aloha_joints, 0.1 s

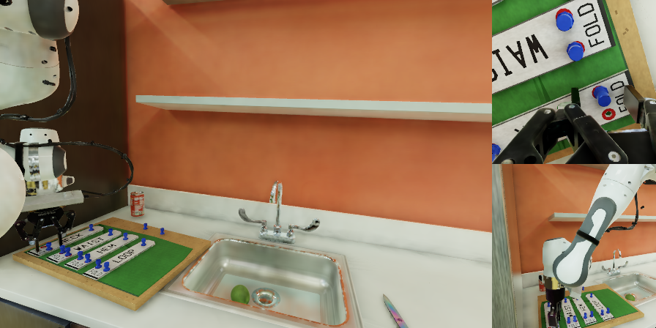R joints 26 25 16 -128 -14 153 -12, 399 377 150, 1 1 -100, -89 45 -1, 46. Camera -78 -368 532, 95 28 -16, 29 -96 5
[0.451, 0.438, 0.282, -2.235, -0.250, 2.665, -0.213, 0.55]

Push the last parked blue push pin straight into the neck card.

[0.446, 0.424, 0.288, -2.245, -0.242, 2.656, -0.219, 0.54]
